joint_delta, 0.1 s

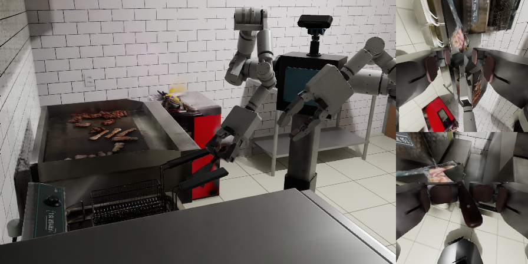R joints 45 115 112 86 -68 36 108, 585 -210 386, 64 -26 -72, -38 -93 0, 0. L joints -3 69 -38 -114 -75 93 -136, 552 103 589, 52 -49 -70, 51 -48 71, 69. Torso joints 338. Base. Camera 1843 579 1069, -77 -53 -34, -57 82 0

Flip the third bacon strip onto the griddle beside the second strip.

R393498555455411599604500 L500500500500500500500503 B500500500
